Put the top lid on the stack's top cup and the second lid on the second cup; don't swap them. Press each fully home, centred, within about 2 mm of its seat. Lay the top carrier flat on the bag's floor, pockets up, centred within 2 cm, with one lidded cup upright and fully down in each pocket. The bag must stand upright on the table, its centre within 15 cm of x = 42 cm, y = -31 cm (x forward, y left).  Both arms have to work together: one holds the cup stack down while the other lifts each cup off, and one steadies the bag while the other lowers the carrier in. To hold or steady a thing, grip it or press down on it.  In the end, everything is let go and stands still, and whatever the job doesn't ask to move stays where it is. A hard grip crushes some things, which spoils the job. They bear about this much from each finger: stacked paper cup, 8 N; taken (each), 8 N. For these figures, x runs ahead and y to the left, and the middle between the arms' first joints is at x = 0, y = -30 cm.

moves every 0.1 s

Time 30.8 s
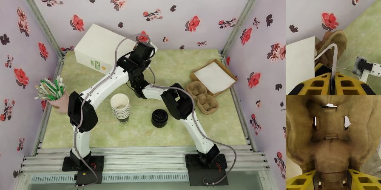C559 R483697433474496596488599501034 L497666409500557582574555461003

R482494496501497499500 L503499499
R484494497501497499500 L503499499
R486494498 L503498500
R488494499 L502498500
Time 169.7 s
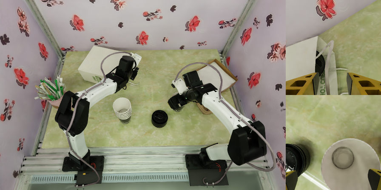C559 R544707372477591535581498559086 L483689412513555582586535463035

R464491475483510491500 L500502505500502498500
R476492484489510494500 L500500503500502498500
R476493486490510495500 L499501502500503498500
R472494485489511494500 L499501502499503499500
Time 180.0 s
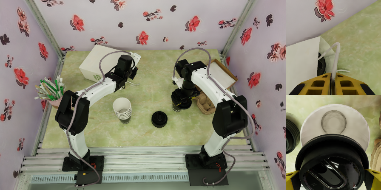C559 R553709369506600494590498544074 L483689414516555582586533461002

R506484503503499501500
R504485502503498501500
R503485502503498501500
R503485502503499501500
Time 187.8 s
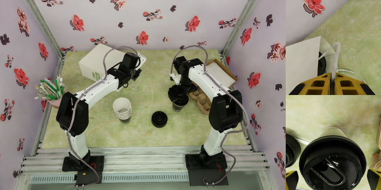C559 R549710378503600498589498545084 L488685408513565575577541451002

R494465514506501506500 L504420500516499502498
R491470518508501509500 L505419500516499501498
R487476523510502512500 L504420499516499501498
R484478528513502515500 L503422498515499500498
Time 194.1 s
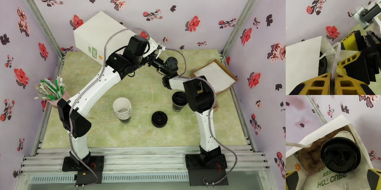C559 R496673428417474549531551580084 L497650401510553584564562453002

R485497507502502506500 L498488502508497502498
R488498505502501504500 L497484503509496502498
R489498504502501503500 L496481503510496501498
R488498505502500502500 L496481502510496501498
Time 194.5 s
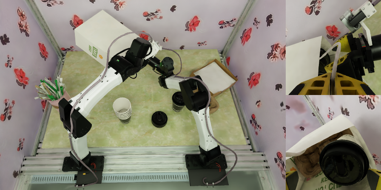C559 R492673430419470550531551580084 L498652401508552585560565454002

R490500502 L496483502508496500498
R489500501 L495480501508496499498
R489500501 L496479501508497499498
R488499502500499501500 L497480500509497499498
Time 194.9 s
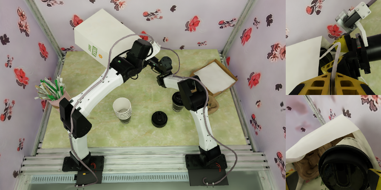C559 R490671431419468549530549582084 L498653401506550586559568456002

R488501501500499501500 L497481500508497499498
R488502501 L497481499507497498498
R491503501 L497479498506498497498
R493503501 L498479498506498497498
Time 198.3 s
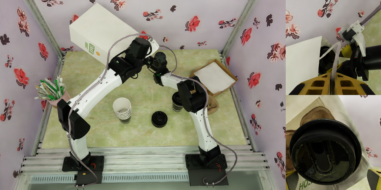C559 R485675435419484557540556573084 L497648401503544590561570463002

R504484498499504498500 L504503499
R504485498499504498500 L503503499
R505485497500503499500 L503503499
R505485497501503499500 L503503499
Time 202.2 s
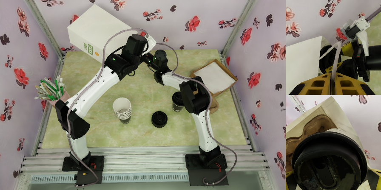C559 R486671434421485560544555571084 L494645402505546589566565462002

R502500498 L505502500494503493498
R504501497 L507504500495503494498
R506502495 L509507499495503496498
R508503494 L509508499495503497498
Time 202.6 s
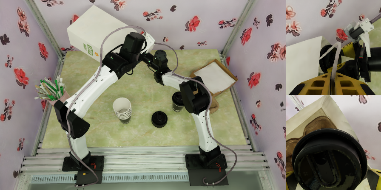C559 R486672434421485560544555571084 L493644402507546588568563462002

R509503493 L509507499495503497498
R508498492 L509506499496503497498
R507493491 L508506500497503498498
R505490491 L505505499497502499498
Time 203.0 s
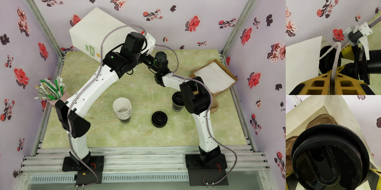C559 R486673432421486560544555571084 L494645402509549587568560459002

R505491491 L504503500
R504493493
R505496495
R505496496
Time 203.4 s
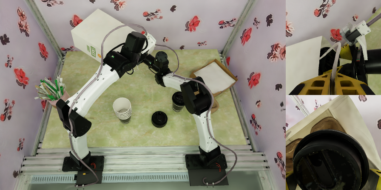C559 R487672432421486560544555571084 L495645402510550586568559457002

R505496496
R505496496
R503496496
R502496497
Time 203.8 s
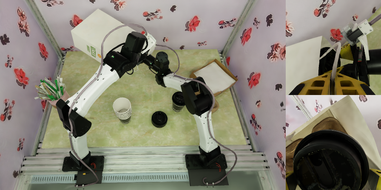C559 R487671431421486560544555571084 L495645402510550586568559457002

R501498499
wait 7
R500502500498500499500
R499504500498500498500
R499506500497500496500
R499508500496501494500
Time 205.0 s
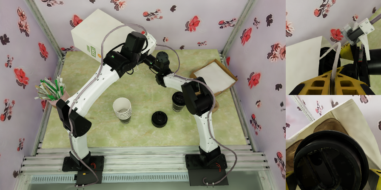C559 R487671430421485560544555571084 L495645402510550586568559457002

R499509501494501493500
R498511501494501491500
R499513502494501491500
R498514502495501491500
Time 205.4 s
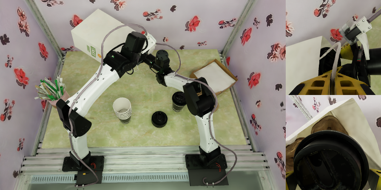C559 R487671430421491560546556569084 L495645402510550586568559457002

R499513502496501493500
R499511502497501494500
R499509503498501495509
R500507502498501496509
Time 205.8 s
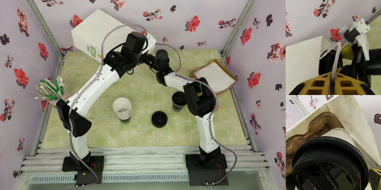C559 R487673430421495561548556567089 L495645402510550586568559457002

R500505502499501497505
R500503502
R500501502
R500501502
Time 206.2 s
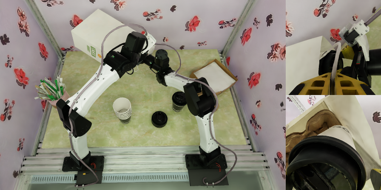C559 R487674430421497561549555567091 L495645402510550586568559457002

hold
hold
hold
hold
hold
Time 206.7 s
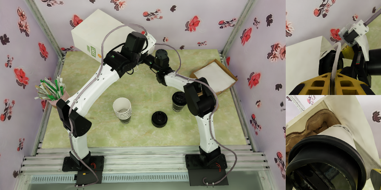C559 R487674430421497561550555567091 L495645402510550586568559457002

hold
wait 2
R500500500500501500500
R501499500499502499500
R502499500498503498500
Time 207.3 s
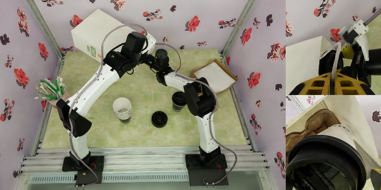C559 R487674431421498561550555567091 L495645402510550586568559457002

R504498499497505497500
R505498499497506497500
R505495498497507497500
R504495497498507497500
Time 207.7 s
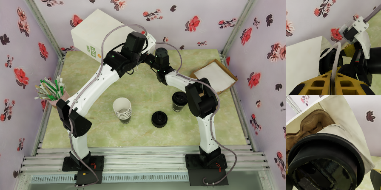C559 R489674431424502564555556562091 L495645402510550586568559458002

R503496495498506497500
R501498494497506497500
R501500494497506497500
R501501494497505497500
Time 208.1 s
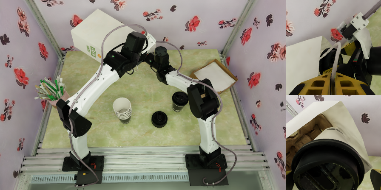C559 R490672431427506568559556558091 L495645402510550586568559458002

R501501494497505497500
R501502495498504497500
R500502495499502498500
R500501495
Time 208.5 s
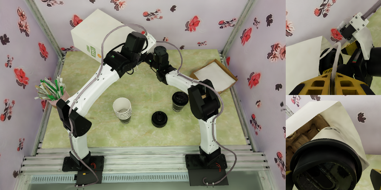C559 R490672431429509570562555555091 L495645402510550586568559458002

R499501495
R499500495
R499500495
R499501495
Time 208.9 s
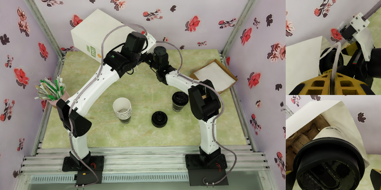C559 R490672430430509570563555555091 L495645402510550586568559458002

R500501497
R500501499
hold
hold
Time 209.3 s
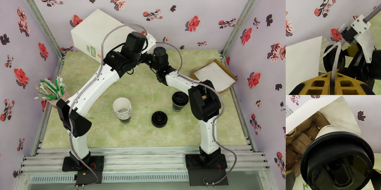C559 R490673429430510570563555555092 L495645402510550586568559458002

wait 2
R500498500
R500498500501498502500
R501498499502496502500
R501497499502495502500
R502498499502493503500
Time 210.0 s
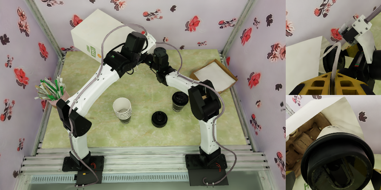C559 R490672429429508570562555557092 L495645402510550586568559458002

R501499499502492503500
R501500499501492502500
R503503501500493502500
R503505501499495501500
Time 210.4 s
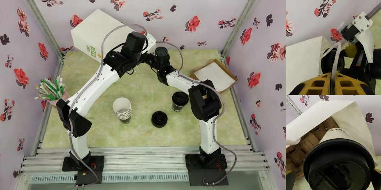C559 R489670428425505566558554561092 L495645402510550586568559458002

R502506502499496501500
R503508504498497501500
R504510505498497501500
R505511507498498501495
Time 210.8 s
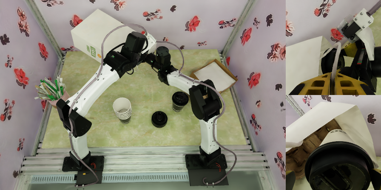C559 R490669428424504565556554563091 L495645402510550586568559458002

R504512507498498500495
R502513506497498500492
R501514506497499500492
R501514506497499500492
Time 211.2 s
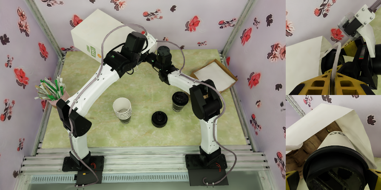C559 R491669428423503564555554563080 L495645402510550586568559458002

R501514506497499500495
R501514506497499500500
R500514506497499500500
R499513505497499500500
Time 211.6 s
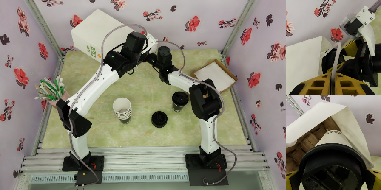C559 R491671429423504564555555563077 L495645402510550586568559458002

R499508503
hold
R500495500
R500494500
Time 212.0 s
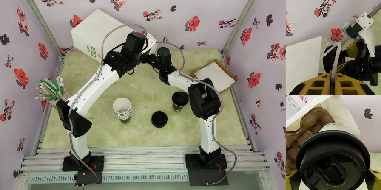C559 R491674430423506563555556562077 L495645402510550586568559458002

R500494500
R500494500
R500495500
R500495500
R500495500
R500496500
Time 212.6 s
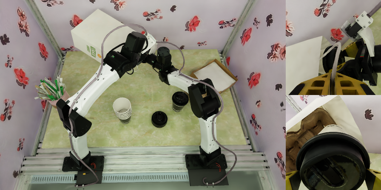C559 R491673430423505563555556562077 L495645402510550586568559458002

R500497500
hold
hold
hold
R500499500500501500495
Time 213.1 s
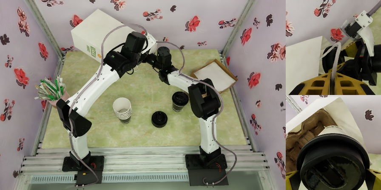C559 R491673430423505563555556563076 L495645402510550586568559457002

R500499500500501500495
R500499500500500500494
R500499500500501500495
R500499500500501500495
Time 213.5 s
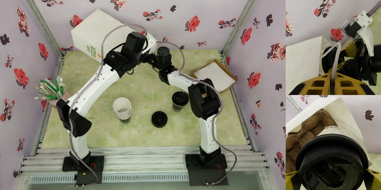C559 R491673430423505563554556563074 L495645402510550586568559457002

R500499500500500500506
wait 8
R500494496503497502500
R500488492506493505500
R503488490508491506500
R508490490509491507500
R516499487507492505500
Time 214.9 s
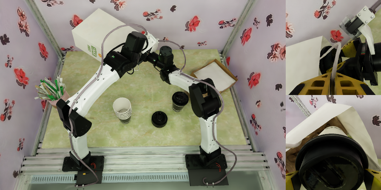C559 R492669429419498559548555568074 L496644402511549586569559457002

R522504482506493504500 L497503499
R529507475505493503500 L495504500
R535504470504494503500 L495504500
R526493473505495503500 L495504500
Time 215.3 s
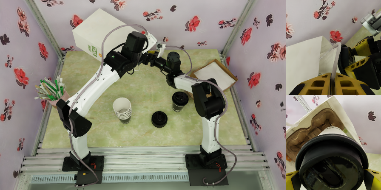C559 R501674425417496556545555570074 L496645402512549586569559457002

R526490471506495503500 L496503500
R528494469505495502500 L496503499
R523499472503496501500 L497503499
R528501474503497501500 L497503499
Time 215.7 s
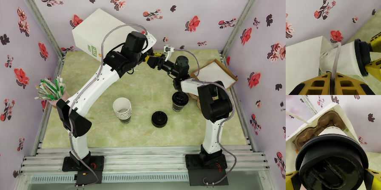C559 R509673419416493554542554573074 L496645403511549586569559457002

R530502472503496501500 L498503499
R524504474502496501500 L498503499
R525510475498497499500 L498502499
R525517475495498496500
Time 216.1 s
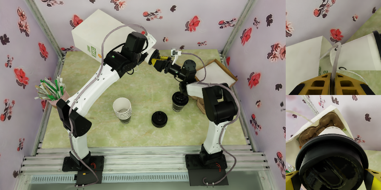C559 R517675414416493553542554573074 L495646402510550586568559457002

R523521474493498495500
R524525473489499492500
R522533470485500489500
R518535470484500488500
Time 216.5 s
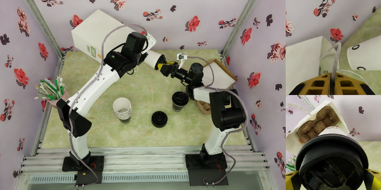C559 R524678409416500554545557569074 L495646402510550586568559457002

R515534465483499486500
R513533459482498484500
R512534451480497482500
R512534447480496481500
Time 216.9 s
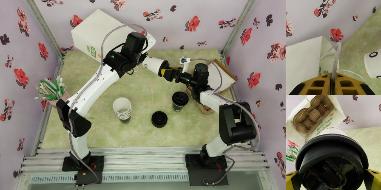C559 R529679399418517554553557563074 L495645402510550586568559457002

R511537445479496481500
R511542444477495480500
R512542444477496480500
R513538444477496480500
